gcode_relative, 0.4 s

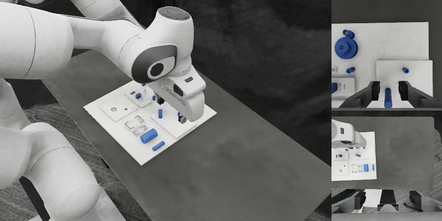R 330 -251 309, -1 1 -100, -1 -100 -1, 78. L 509 -38 78, 1 0 -100, 2 -100 0, 30. Camera -78 -716 922, 45 54 -71, 76 -64 0

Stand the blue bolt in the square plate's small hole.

T2 G91 G1 X9.2 Y-34.7 Z-32.4 A0.1 B0.1 C0.0 S31.6
